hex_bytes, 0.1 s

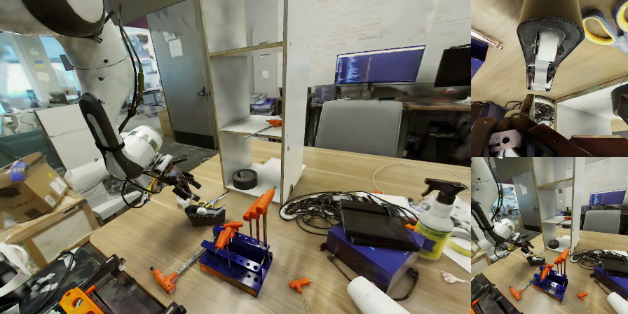R -176 437 631, 69 72 5, -11 4 99, 82. Camera 553, -3 42 91, 100 8 0

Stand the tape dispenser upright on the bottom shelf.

81C7E47DB8197F881C013
